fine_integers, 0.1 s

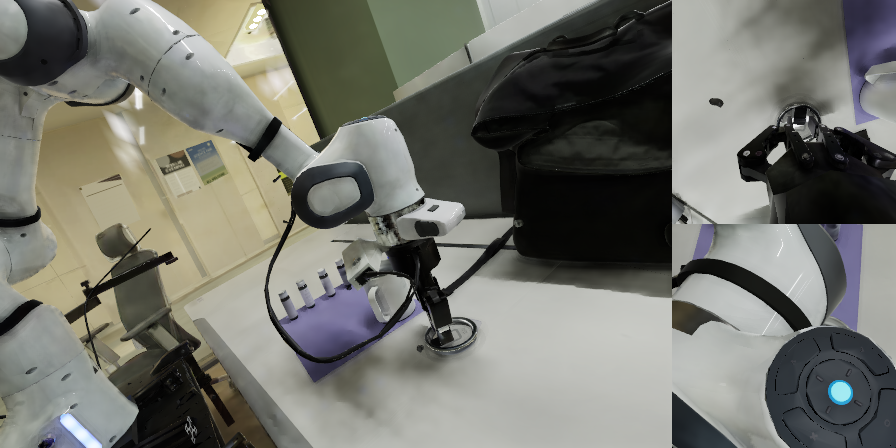R 506 -311 25, -1 1 -100, 53 85 0, 35. Camera 189 -700 352, 48 85 -20, 76 -52 -39
50617,-31140,2455,-8654,-30083,-72,3465

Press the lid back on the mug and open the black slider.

51058,-31340,1784,-8565,-30240,63,3468
